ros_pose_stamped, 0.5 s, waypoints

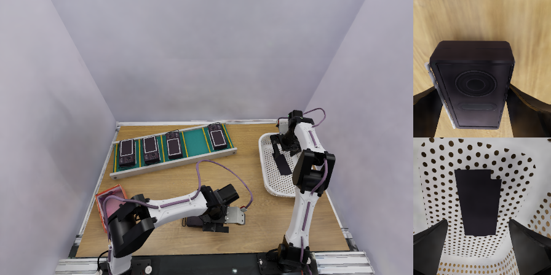R 456 -424 59, 19 2 -98, 9 -100 0, 81. L 168 -35 36, -1 -21 -98, -99 16 -3, 76. Camera -66 -8 887, 62 -3 -78, -5 -100 -1
right_pose: {position: {x: 0.4561, y: -0.4242, z: 0.0589}, orientation: {x: -0.994, y: -0.045, z: -0.098, w: 0.006}}
right_gripper: {position: 0.0806}
left_pose: {position: {x: 0.1684, y: -0.0351, z: 0.0364}, orientation: {x: 0.645, y: -0.757, z: 0.078, w: 0.071}}
left_gripper: {position: 0.0760}

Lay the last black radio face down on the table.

right_pose: {position: {x: 0.4467, y: -0.4222, z: 0.0505}, orientation: {x: -0.996, y: -0.044, z: -0.074, w: 0.012}}
right_gripper: {position: 0.0804}
left_pose: {position: {x: 0.1630, y: -0.0210, z: 0.0295}, orientation: {x: 0.644, y: -0.762, z: 0.050, w: 0.056}}
left_gripper: {position: 0.0605}
